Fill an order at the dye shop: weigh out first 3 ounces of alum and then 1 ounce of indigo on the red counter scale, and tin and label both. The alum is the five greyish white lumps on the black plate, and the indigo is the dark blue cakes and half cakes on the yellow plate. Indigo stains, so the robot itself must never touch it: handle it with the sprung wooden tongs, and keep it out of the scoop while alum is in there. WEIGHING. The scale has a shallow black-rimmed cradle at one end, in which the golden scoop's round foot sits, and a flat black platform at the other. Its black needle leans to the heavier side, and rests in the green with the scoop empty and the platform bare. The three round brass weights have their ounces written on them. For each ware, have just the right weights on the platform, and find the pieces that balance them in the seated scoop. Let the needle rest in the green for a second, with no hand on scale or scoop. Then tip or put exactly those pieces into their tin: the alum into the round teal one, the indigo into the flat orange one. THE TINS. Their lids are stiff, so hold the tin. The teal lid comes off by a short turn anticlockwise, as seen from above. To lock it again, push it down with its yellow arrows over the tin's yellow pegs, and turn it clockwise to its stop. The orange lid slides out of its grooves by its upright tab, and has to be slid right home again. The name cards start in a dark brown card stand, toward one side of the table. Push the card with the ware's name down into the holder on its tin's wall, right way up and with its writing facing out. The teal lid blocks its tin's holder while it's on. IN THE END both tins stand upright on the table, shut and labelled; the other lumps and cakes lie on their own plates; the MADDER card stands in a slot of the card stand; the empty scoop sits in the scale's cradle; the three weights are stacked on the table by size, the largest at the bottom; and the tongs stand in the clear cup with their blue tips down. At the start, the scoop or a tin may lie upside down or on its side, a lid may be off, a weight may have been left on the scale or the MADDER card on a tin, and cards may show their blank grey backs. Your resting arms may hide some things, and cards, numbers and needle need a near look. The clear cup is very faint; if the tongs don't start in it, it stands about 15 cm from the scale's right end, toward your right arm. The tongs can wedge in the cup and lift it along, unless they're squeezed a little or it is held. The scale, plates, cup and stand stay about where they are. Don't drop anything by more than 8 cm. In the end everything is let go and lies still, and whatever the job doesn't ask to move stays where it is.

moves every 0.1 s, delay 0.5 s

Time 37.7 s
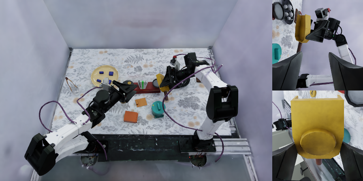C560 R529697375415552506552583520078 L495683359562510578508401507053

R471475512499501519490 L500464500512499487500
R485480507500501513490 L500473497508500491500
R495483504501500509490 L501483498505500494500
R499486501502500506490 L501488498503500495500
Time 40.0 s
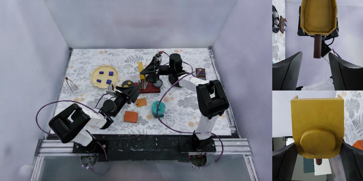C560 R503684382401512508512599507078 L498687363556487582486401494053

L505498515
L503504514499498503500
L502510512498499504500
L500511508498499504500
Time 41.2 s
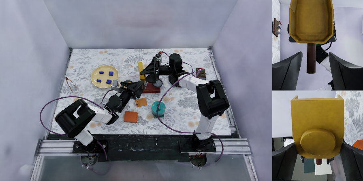C560 R503685382401512508513599506078 L504684369555485582485401493053

L500499500501500500484
L500499500501500500484
L500499500501500500484
hold
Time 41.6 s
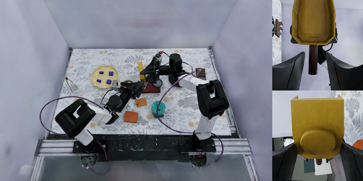C560 R503685382401512508513599506078 L503686370554488583486401494016

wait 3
R500499500501500500515
R500499500501500500515
R500500500500500500514
R500499500 L500497499
L501496498
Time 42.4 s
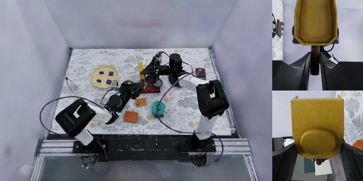C560 R503685382401512508513599506078 L503686370554488583486401494016

L501496499
L501496499
R508497500 L500496499
R516495500501501500500 L500496499
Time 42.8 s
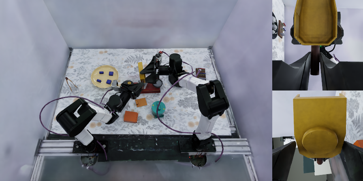C560 R503685382401512508513599506092 L503687370554488583488401494016

R523494498 L500496499
R529493496 L500497499
R527493494 L501496499
R522494492500499500500 L500497499
R513495492 L500497499
R507497492 L500497499
R504497493 L500498499
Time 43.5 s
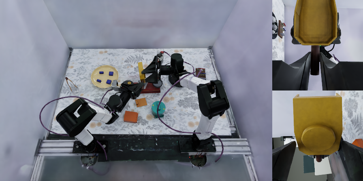C560 R508685383401512510513599506092 L503687370554488583488401494016

R503496494 L500498499
R503496494 L500498499
R503496495 L500498499
R503495495 L500498499
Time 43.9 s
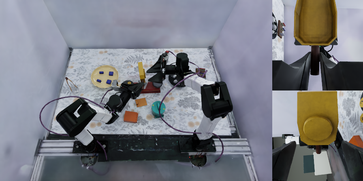C560 R512684383401512510513599506092 L503687370554488583487401494016

R502496498 L500498499
R502498499 L500498499
L500498499
R500502501
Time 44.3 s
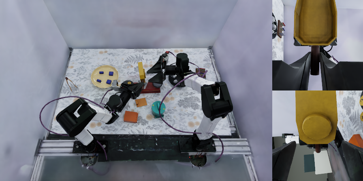C560 R512684382401513509513599505092 L503687370554488583487401494016

hold
hold
hold
hold
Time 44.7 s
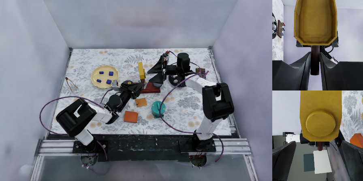C560 R513683381401512509513599506092 L503686370554488583487401494016

hold
R508499507504501495500
R517496513508503489500
R535509522510505476500
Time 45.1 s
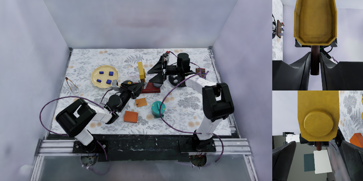C560 R513683381401512509513599506092 L503686370554487583487401493016

R549520528513508466500
R559536526511509457500 L508494502501500507490
R565553520507510451500 L516488505501500513490
R567562518504510449493 L525495508499499528490
R569564518503510448493 L531511510496498542490
R572559521505510448489 L533540513490495556490
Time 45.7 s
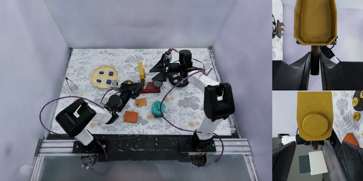C560 R520682387404524515526595515092 L503686370554487583487401493016

R574552526507511448494 L531566515485493565490
R573552524507510448490 L526579515484491570490
R572554523506510449493 L520585515484491572490
R565550521505509455492 L514588513484491574490
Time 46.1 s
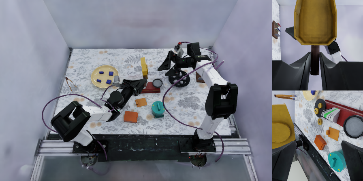C560 R537693394425559529565574518086 L509674371557487582495401488016

R557547520505508461500 L508584510485491574490
R541538517504506471500 L502578508487491573490
R528528516505504480500 L496573505488492573490
R516516514504503488500 L488571503489493569490
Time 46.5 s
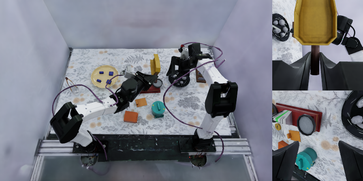C560 R556707400461583540592536516075 L525677375553519583540408495016

R508510511504502492500 L480569501490493565490
R504507509502501495500 L465568496491494555490
R503507507502501496500 L455564492493495546490
R502508505501501497500 L452549491495496535490
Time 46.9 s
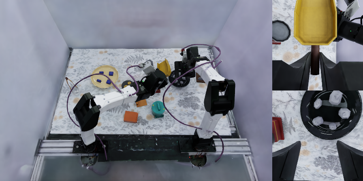C560 R569719402488590543599508511072 L539689379532550581581441505016

R501508505501501497500 L460529495498496525490
R501507504 L468520499500497520490
R499506503 L471519500500497518490
R498503501 L473519500500497517490
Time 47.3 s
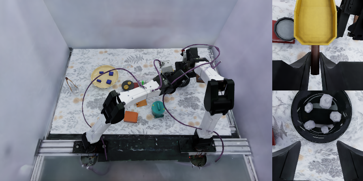C560 R570719404492589545599504511072 L543704380507565576597478510016

L474519500500497517490
L476518500500498515490
L481516500500498513490
L486512500500499509490
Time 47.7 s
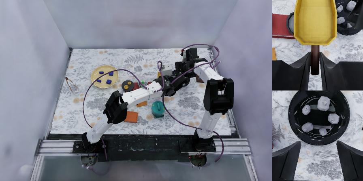C560 R571721405494589546600501510072 L540707378502567574598485511016

L493505501500499505490
L498500501
L500497501
L502496501
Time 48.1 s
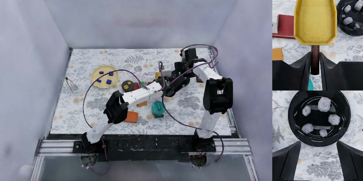C560 R571722405495589546599501510072 L535710378494567574599495512016

L503496501
L503496501
L503496501
L503496501
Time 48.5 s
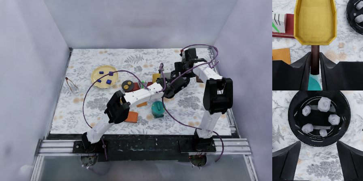C560 R571722405495589546599501510072 L533712378489566574599502513016

L503496501
L503496501
L503496501
L502498501
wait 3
L499506502500499500490
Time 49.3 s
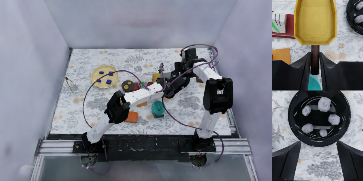C560 R571722405495589546599501510072 L533712378490566574599501513016

L497511504499498500490
L497515504
L497520504
L497523502
L496524500
L497520500
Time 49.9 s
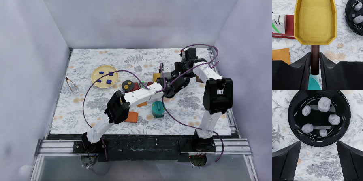C560 R571722405495589546599501510072 L533711378490566574599500513016

L497516500
L498513500
L497513500
L496513499
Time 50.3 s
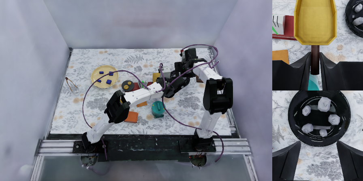C560 R571722405495589546599501510072 L533713379490566575599500514016

L496513499
L496512499
L498509500
L499505500499499501514
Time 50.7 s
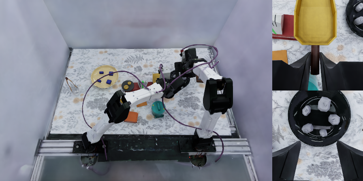C560 R571722405495589546599501510072 L533714379490566575599499514016

L500502499499500500511
L500502499499500500510
hold
hold
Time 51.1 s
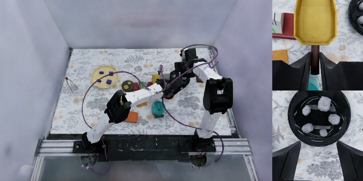C560 R571722405495589546599501510072 L532717379489566574599501514016

hold
hold
hold
hold
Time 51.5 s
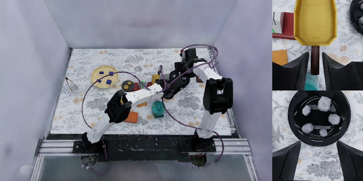C560 R571722405495589546599501510072 L533717379488566574599501515027

hold
R503494515500503500494 L503487501501500499500
R505489530501506500494 L506474502502500497500
R506490546498511501481 L502461501502500496500
R507498557496514501484 L496452499502500496500
R509517545492514500475 L468466492498501500500
R511529530489514499486 L443476485496502502500
R512536507488510498490 L427475482496503501500
R510535497489507498500 L428465486498504497500
R509526494493505498500 L440460490501506492506
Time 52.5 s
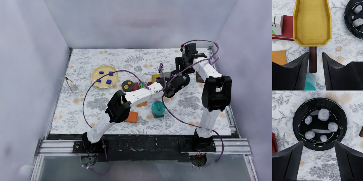C560 R570716417495587549600503505052 L534712380490566575599498515027

R508518497496503498500 L444466490500507493506
R508517499496503498500 L443474487499508495506
R508516499497502498500 L442478487499508496500
R508515500497502498500 L440480486498508497506
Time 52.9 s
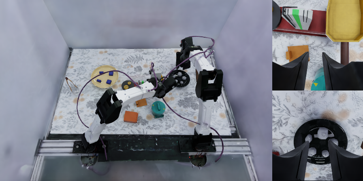C560 R570724423499591540600503495038 L512711374484571568598507516027

R508515500497502498500 L439480486498508497505
R507514500497502498500 L440479486498509498510
R505511500 L439482485498509498506
R502504501 L439484484498510499512
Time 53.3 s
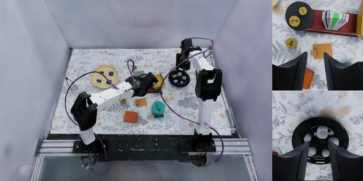C560 R571724423500592539600503494038 L491704371488574567599503515033

R500498502 L438487482497511500508
R499495502 L438488481496512501513
R499495502 L438490479495513502508
R499495502 L441485481496514503512
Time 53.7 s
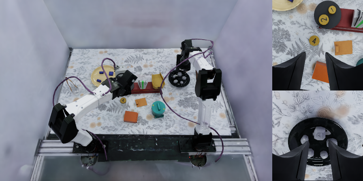C560 R573729422502593536600501492038 L470699367491576564599500514043

R499495502 L443480483498514503507
R499495502 L453485485498515502509
R499496502 L462488487499515502505
R499495502 L481500490498516501500
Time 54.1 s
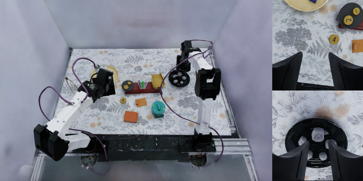C560 R573729422503593536600500492038 L448694363492577563599498515057

R499496502 L494512492496515500500
R499496502 L504510495498513500500
R499496502 L506509497499510500500
R499496501 L506503499500508500500
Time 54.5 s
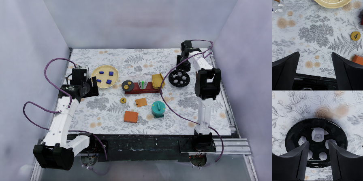C560 R573729422503593536600500492038 L427692358491581559599500515068

R499497501 L505500501501507500500
R499498500 L505500501502506500500
R499498500 L505500501502505500500
R499498500 L504500501502504499500
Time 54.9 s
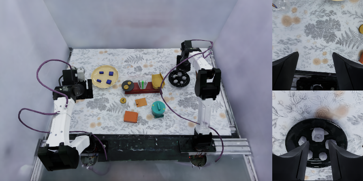C560 R573729422503593536600500492038 L424694356495583556600501507068

L503499501502503499500
L502497502502502500500
L501496502
L500497502
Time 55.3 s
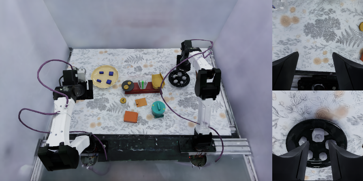C560 R573729423503593536600500492038 L425695356497583555600501504068

L500498502
L500498502
hold
hold
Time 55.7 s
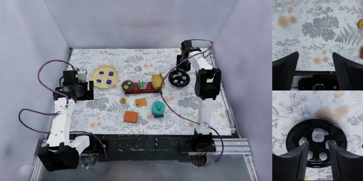C560 R573729423503593536600500492038 L426695355499583556600500501068

hold
R500505501
R499512502
R499519502
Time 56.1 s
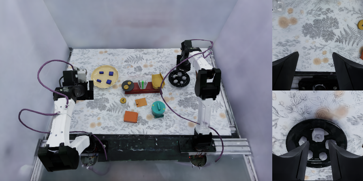C560 R573729423503593536600500492038 L426695356499583556600500501068

R499526502
R499530500
R500533497
R500529497
R500526497
R500524497
R500524495497499500500
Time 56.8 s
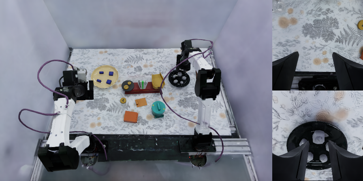C560 R573730424503592539600501492038 L426695356499583556600500501068

R501524494496499500500
R501524494496499500500
R500521494496499500500
R500517496497499500500
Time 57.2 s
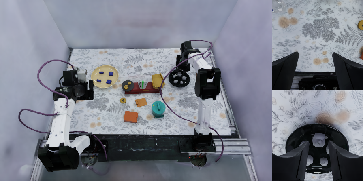C560 R573731425502592540600501491038 L426695356499583556600500501068

R499512497498499500462
R500505499499499500462
R500499501500499500474
R500499501500500500474
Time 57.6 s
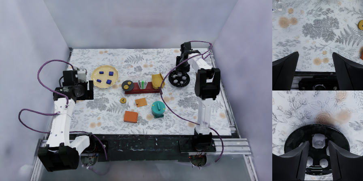C560 R573734424503592539600501491038 L426695356499583556600500501068

R500499501500500500474
hold
hold
hold
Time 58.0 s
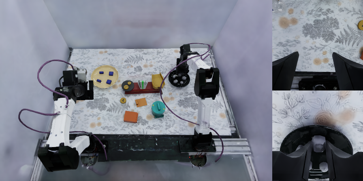C560 R573737423503593537600501491027 L426694356499582557600500502068

hold
R500483506503500500490
R499467512506500500490
R499457511506499500490
R498451508505499500490
R489447494503497500490
R479442481501494500490
R466442465499490500490
R454438455499486500490
R446438451501483500490
R445446446501482500490
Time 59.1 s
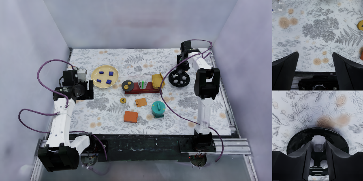C560 R572729426502592540600501492027 L426694356499582557600500502068

R446457445500482500490
R447464445499483500490
R448471446499483500490
R448476447500483500490
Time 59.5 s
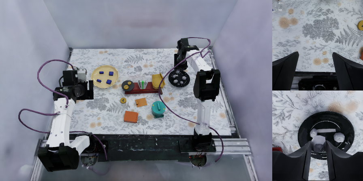C560 R561718417499592538600501502027 L426694356499582557600500502068

R457487453500486500490
R466496461501489500490
R482504475501494500490
R492508487501498500490
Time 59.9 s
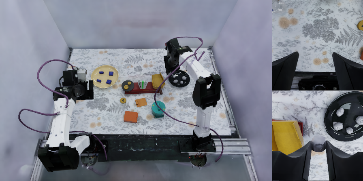C560 R543709403492593537598501520027 L426694356499582557600500502068

R498500497503500501490
R499493501504501502490
R499491500504501502490
R500491499504501502490
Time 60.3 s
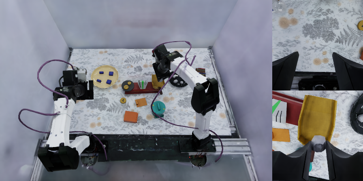C560 R530711390488594531594501535027 L426694356499582557600500502068

R500491498503501501490
R500491498503501501490
R500488498503501501490
R500489498503501501490
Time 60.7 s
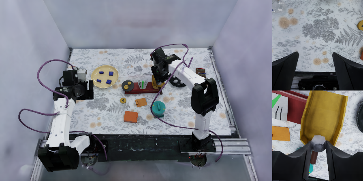C560 R530713390487594531593501536027 L426694356499582557600500502068

R500491499
R500497499
hold
R500504500
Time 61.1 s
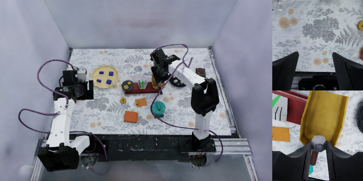C560 R530713389487594532593501536027 L426694356499582557600500502068

R500504501
R500503501
R500503501
R500503501
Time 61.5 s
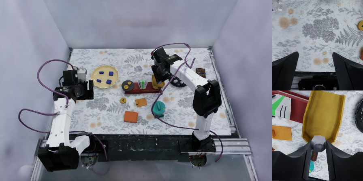C560 R530710389486593534594501535027 L426694356499582557600500502068

R500503501
R500503501
R500503501
R500503501
R500503501
R500502501
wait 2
R500498501
R500498501
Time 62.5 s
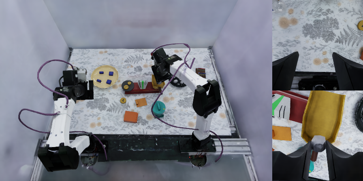C560 R530710389487593534594501535027 L426694356499582557600500502068

R501505502
R502511503500499501490
R502517503
R502524501
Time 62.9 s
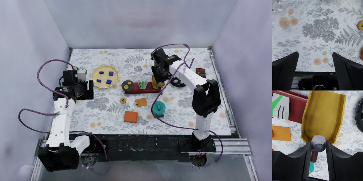C560 R530711389487593534594500535027 L426694356499582557600500502068

R501526499
R501523499
R500516500
R501510499
R501506499
R502506498
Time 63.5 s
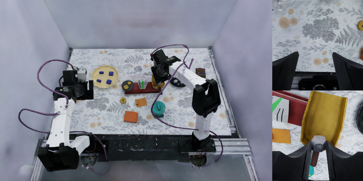C560 R530715390487593534594501535027 L426694356499582557600500502068

R502507497
R502507496
R502506497
R502504498
